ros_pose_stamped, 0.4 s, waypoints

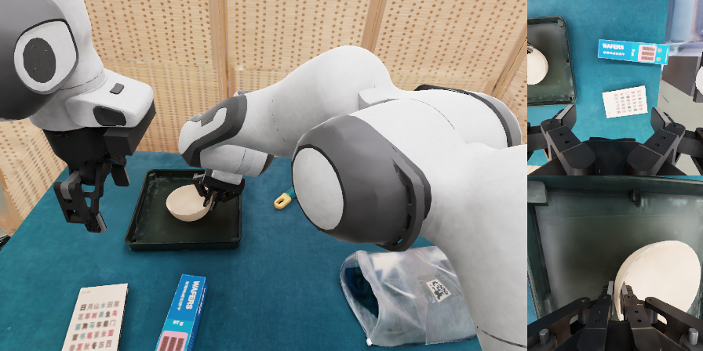R 615 177 47, -2 34 -94, -6 94 34, 6. L 335 252 319, 2 1 -100, -100 -1 -2, 85. Camera 8 16 670, 76 3 -65, 6 -100 3
right_pose: {position: {x: 0.6145, y: 0.1774, z: 0.0471}, orientation: {x: 0.032, y: -0.985, z: -0.172, w: 0.006}}
right_gripper: {position: 0.0064}
left_pose: {position: {x: 0.3351, y: 0.2516, z: 0.3191}, orientation: {x: -0.712, y: 0.702, z: -0.005, w: 0.011}}
left_gripper: {position: 0.0849}

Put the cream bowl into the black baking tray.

right_pose: {position: {x: 0.6169, y: 0.1775, z: 0.0434}, orientation: {x: 0.031, y: -0.984, z: -0.176, w: 0.005}}
right_gripper: {position: 0.0000}
